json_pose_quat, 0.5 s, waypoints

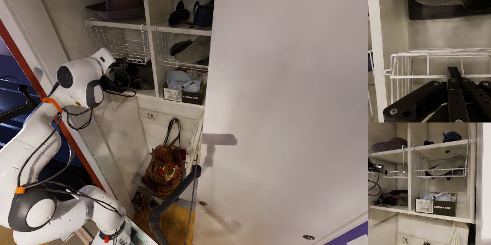R 464 226 235, 93 29 -21, -30 95 2, 0. Camera -68 -495 575, 62 42 -66, 57 -82 0
{"arm": {"position": [0.464, 0.226, 0.235], "rotation": [0.621, -0.110, 0.769, 0.103], "gripper": 0.000}}

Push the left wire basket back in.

{"arm": {"position": [0.486, 0.234, 0.236], "rotation": [0.622, -0.115, 0.769, 0.091]}}
